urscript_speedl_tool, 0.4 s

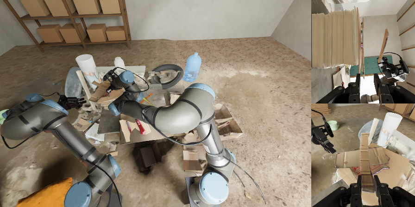R -360 630 700, -63 64 43, 50 -9 86, 28. L -590 722 663, 94 -6 32, -4 -100 -8, 30. Camera 897, -2 76 65, 100 2 0

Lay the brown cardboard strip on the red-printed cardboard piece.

speedl(in_tool([-0.005, -0.010, 0.118, 0.00, 0.00, 0.00]), a=5) # right
rq_move(255) # right
speedl(in_tool([-0.050, 0.021, -0.114, 0.00, 0.00, 0.00]), a=5) # left
rq_move(167) # left
